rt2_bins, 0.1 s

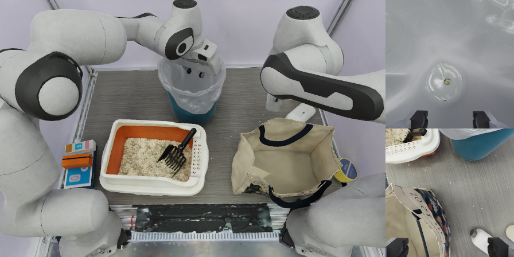R 356 -225 338, -2 -1 -100, 96 -27 -1, 77. L 528 19 261, -1 -8 -100, -48 -87 8, 43. Camera -123 15 956, 50 2 -86, -1 -100 -3

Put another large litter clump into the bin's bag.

0 128 128 128 128 128 128 1 128 128 128 128 128 128 119
